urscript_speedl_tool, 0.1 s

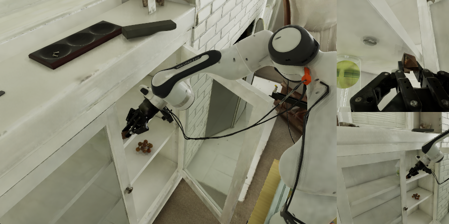R -172 753 703, -67 64 -37, 50 3 -86, 20. Camera 1088, 0 67 74, 100 0 0

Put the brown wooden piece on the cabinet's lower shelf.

speedl(in_tool([0.075, 0.070, -0.083, 0.00, 0.31, 0.56]), a=5)
rq_move(255)
